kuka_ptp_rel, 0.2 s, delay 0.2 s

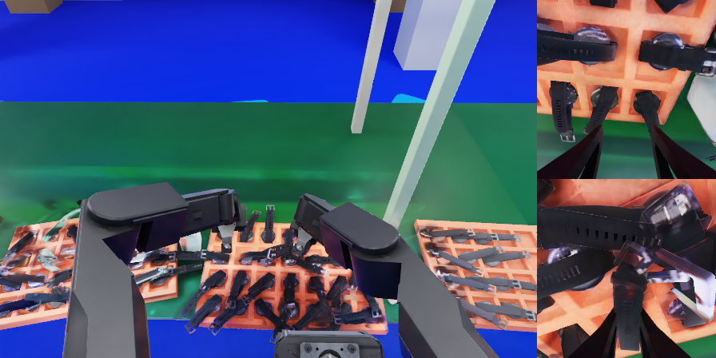R joints -67 -9 105 -18 56 46 -49, 586 -50 45, 4 0 -100, 42 91 2, 18. L joints 80 -22 -113 65 -59 -40 37, 580 177 113, 23 -1 -97, -7 100 -3, 45. Camera -8 48 917, 70 2 -71, 2 -100 -1

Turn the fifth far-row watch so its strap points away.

R: PTP_REL {A1 -0.63, A2 5.49, A3 -2.58, A4 -16.11, A5 -0.28, A6 7.65, A7 13.32}
R: GRIP(6.6)
L: GRIP(45.8)
